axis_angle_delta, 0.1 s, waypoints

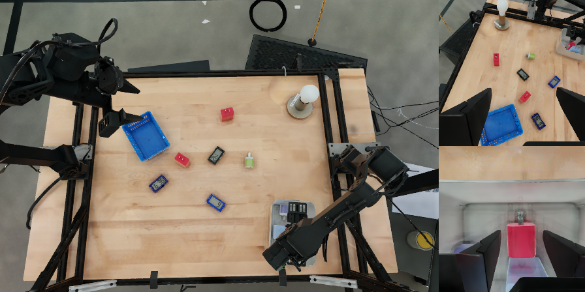R -222 -269 50, -1 -26 -97, -99 10 -2, 44. L 88 171 373, 5 -68 -73, -98 -19 11, 69. Camera -185 -17 996, 26 -1 -97, -2 -100 1

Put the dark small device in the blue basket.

right position: -0.1 0.0 7.2; rotation: 0.24 -0.02 0.97 0.4
left position: 0.0 -0.1 -0.1; rotation: -0.05 0.19 0.98 0.6; gripper: 7.0
